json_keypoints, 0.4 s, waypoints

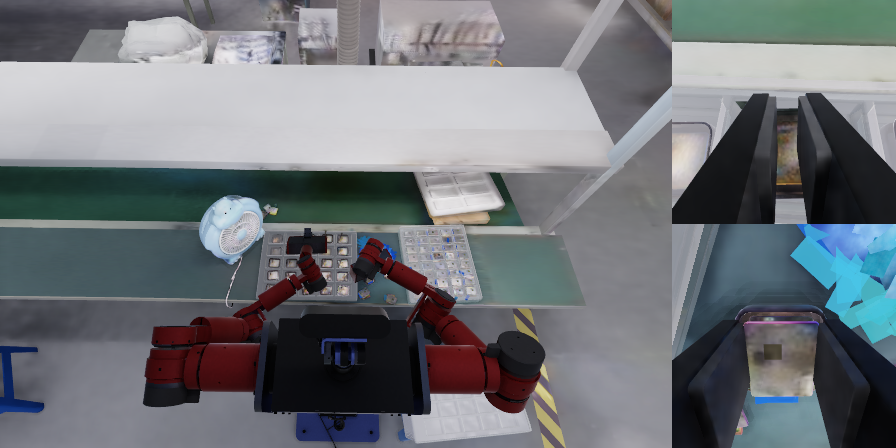R 385 -110 24, 0 0 -100, 46 -89 0, 28. L 551 131 34, 70 4 -71, 4 -100 -1, 9. Camera -99 12 1324, 48 0 -88, 1 -100 0
{"right": {"points": [385.5, -109.8, 144.2, 373.8, -88.4, 24.2, 396.1, -131.0, 24.1]}, "left": {"points": [466.4, 126.7, 119.4, 551.6, 116.5, 34.2, 550.4, 145.4, 34.5]}}

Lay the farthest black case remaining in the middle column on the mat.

{"right": {"points": [385.6, -109.7, 142.2, 374.6, -89.9, 22.2, 395.3, -129.5, 22.1]}, "left": {"points": [466.3, 126.3, 120.2, 551.4, 115.5, 35.0, 550.2, 145.7, 35.3]}}
